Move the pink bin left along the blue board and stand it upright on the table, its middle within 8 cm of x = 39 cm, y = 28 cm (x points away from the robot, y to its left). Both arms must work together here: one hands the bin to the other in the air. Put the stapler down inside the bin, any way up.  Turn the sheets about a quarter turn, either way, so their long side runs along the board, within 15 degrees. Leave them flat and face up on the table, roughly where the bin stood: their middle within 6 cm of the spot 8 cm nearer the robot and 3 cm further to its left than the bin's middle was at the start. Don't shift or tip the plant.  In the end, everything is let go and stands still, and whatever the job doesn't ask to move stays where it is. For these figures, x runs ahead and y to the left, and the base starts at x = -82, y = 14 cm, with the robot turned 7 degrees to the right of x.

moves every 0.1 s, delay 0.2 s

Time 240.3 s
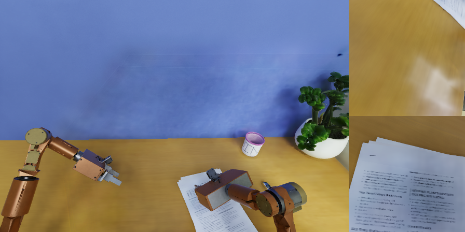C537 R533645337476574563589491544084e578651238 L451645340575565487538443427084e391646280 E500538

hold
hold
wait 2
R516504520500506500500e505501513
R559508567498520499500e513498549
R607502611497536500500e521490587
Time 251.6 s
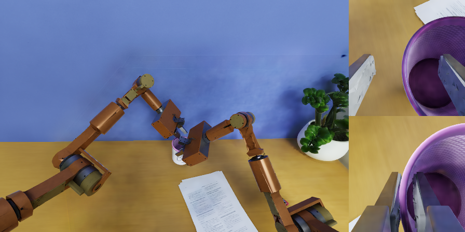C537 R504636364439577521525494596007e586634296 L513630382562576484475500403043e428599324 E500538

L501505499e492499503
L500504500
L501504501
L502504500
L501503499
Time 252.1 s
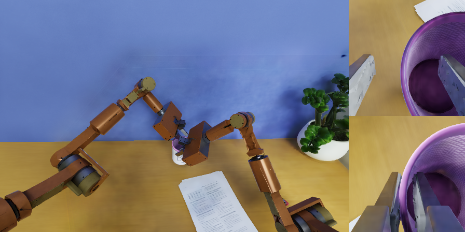C537 R504636364439577521525494596007e586634296 L514633382562577484475500403043e427599324 E500538

L501503499
L501504500
L502504500e494498503
L501504499e493498503
L500504500
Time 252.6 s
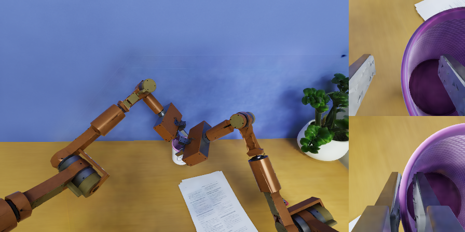C537 R504636364439577521525494596007e586634296 L515635382562576484475500403043e427599324 E500538

L501504500
hold
hold
hold
hold
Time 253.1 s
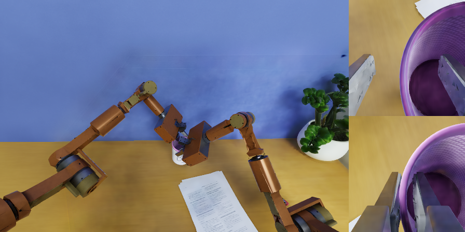C537 R504636364439577521525494596007e586634296 L515636382562577484475500403043e426599325 E500538

L500500500500500500460
L500500500500500500460
L500500500500500500479
L500500500501502499492
L500500500501502500493
L500500500501501500493
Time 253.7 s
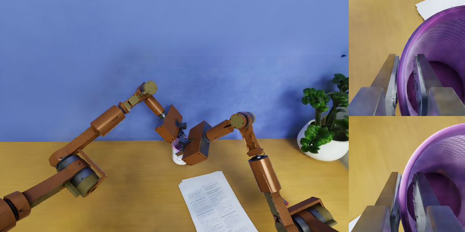C537 R505636364439577521527494596007e586634296 L516636382563576484477498403008e426599325 E500538

hold
hold
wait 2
R500500500500500500537
R500500500500500500537
R500500500499502501520 L500500500498497501493
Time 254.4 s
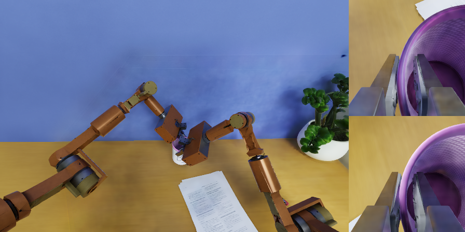C537 R504636364439577521525493597015e586634296 L516636382563576484475500403008e426599324 E500538

hold
hold
hold
R502496500
R503490499
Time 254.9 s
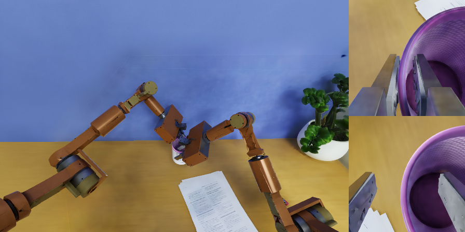C537 R505636364439577521525493597043e586634296 L516637382562577484475500403008e426599324 E500538

R504489499
R503489500
R503489499e492497501
R503489499e491497500
R503489499
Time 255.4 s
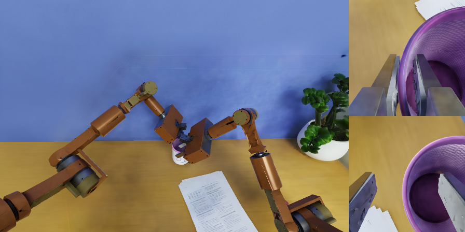C537 R506631363439576521526494596043e585633297 L516637382562577484475500403008e426599324 E500538

R503489499
R503489500
R503489499
R502494499
Re495500498
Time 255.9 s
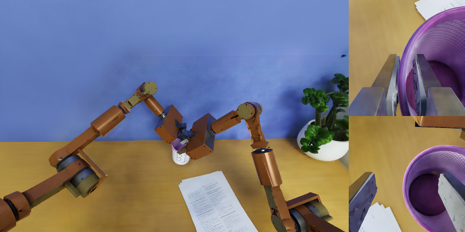C537 R507625363439576521525494597043e583631299 L516637382562577484475500403008e426599324 E500538

Re495500498
hold
hold
hold
L499501502500498500493e499503499
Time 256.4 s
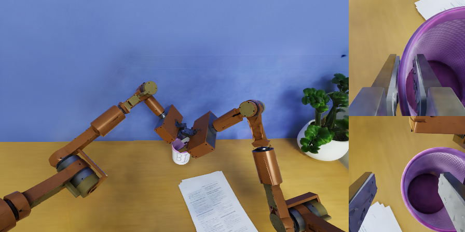C537 R508624363439576521526494596043e582630299 L516637382562577484475500403008e425600324 E500538

L493505505499493501493e496511495
L485510509499487502493e493521490
L476512515499481502493e489530485
L465513520499475502493e487536480
L454513524499470501493e485540475
L444512525499467499493e484540472
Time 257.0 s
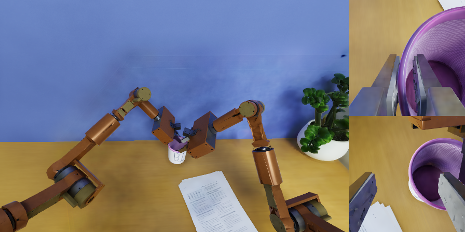C537 R508624363439576521526494596043e582631299 L508640387562578498499498400008e422609319 E500538

L435510524499465498493e483538471
L430509521499466498493e485533471
L433507516499469498493e487527474
L446505509499476497493e490520479
L466503504500486498493e494512487
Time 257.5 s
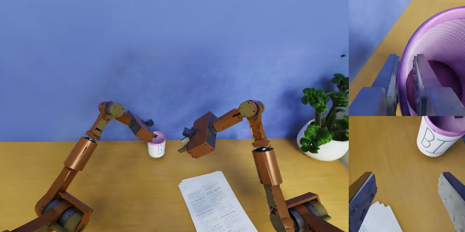C537 R508624363439576521526494596043e582631299 L475645400553578534559495419008e414628305 E500538

L487503501500495500493e498504495
hold
hold
hold
hold
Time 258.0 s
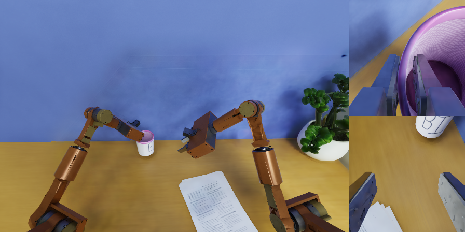C537 R508624363439576521526494596043e582631299 L462646402547577543573494432008e411633300 E500538

L500502500
L500505500
L500506500
L500505500e487501502
L500504500e485500503
L499504500
L500505500
L500505500
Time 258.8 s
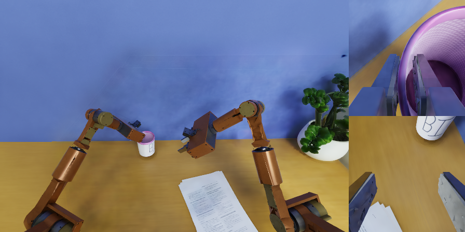C537 R508624363439576521526494596043e582631299 L463647402548576543572494431008e408633300 E500538

L500504500e491500501
L500502500e489499502
L499503500
L499504500
L500504500
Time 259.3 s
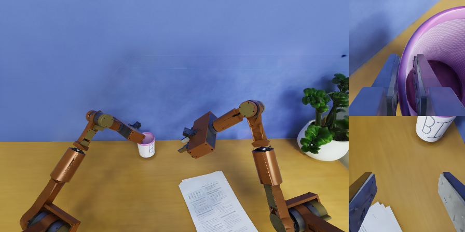C537 R508624363439576521526494596043e582631299 L463649403548576544573494431008e405634300 E500538

L500504500
L500505500e491500501
L500503500e490499502
L498501500
hold
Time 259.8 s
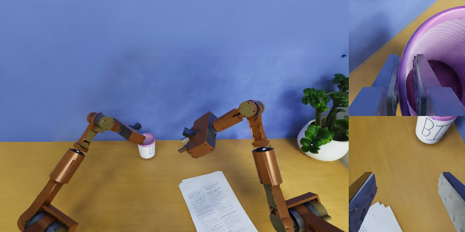C537 R508624363439576521526494596043e582631299 L463651402548576543573494431008e403634300 E500538

hold
hold
L500500500500500500536
L500501500500500500536
L500500500500500500519
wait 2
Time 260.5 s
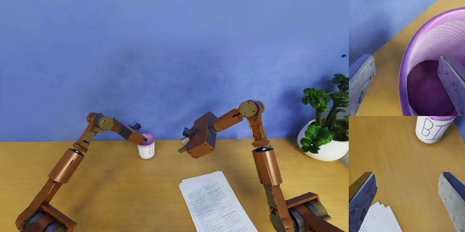C537 R508624363439576521526494596043e582631299 L463652403547576544573494432043e402634300 E500538

hold
L499495498
L497489497
L497487498
L497488498
L497488497
L497487497
